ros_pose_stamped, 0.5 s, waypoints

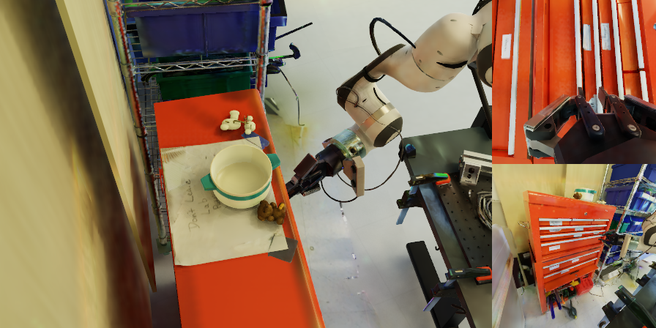R 684 -122 111, 86 49 -13, 16 -1 99, 31. Camera 877 632 1296, -7 -58 -81, -99 11 0
pose: {position: {x: 0.6841, y: -0.1217, z: 0.1109}, orientation: {x: 0.404, y: 0.635, z: 0.583, w: 0.306}}
gripper: {position: 0.0312}

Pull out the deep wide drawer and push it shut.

pose: {position: {x: 0.7004, y: -0.1195, z: 0.0909}, orientation: {x: 0.395, y: 0.648, z: 0.581, w: 0.297}}
gripper: {position: 0.0306}
